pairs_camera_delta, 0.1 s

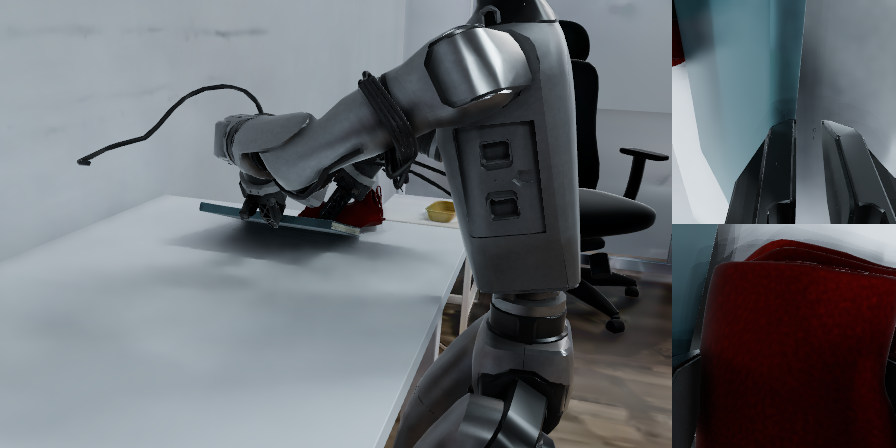R -17 -14 1182, -58 74 33, 17 -29 94, 62. L -87 -8 995, 11 60 79, -26 79 -56, 10. Camera 334, 3 -96 -28

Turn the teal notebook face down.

R: position x=-5 y=+8 z=-15 rotation rx=-3.2 ry=-2.6 rz=-0.3 grip=-41 | L: position x=+17 y=-39 z=+18 rotation rx=+16.3 ry=+3.1 rz=-5.0 grip=+13
